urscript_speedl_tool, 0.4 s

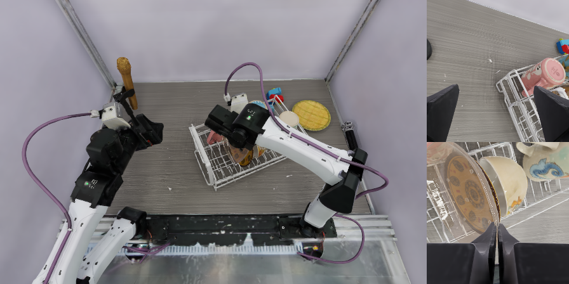R 103 623 368, 22 74 63, 95 -32 5, 3. L -223 568 377, 14 25 96, 92 -39 -3, 89. Camera 856, -2 87 49, 100 2 0

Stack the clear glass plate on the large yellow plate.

speedl(in_tool([0.075, 0.094, -0.057, 0.30, 0.22, 0.57]), a=5) # right
rq_move(255) # right
speedl(in_tool([0.000, 0.000, 0.000, 0.00, 0.00, 0.00]), a=5) # left
rq_move(0) # left
